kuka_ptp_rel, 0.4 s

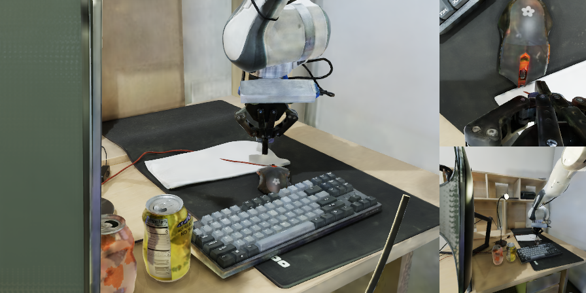R joints 20 37 -18 -107 12 149 24, 670 23 69, 12 -7 -99, 49 87 0, 0. Camera -197 609 484, 81 -45 -37, -48 -87 0

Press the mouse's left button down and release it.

PTP_REL {A1 0.10, A2 0.18, A3 -0.13, A4 0.22, A5 0.19, A6 -0.11, A7 -0.17}
GRIP(0.3)
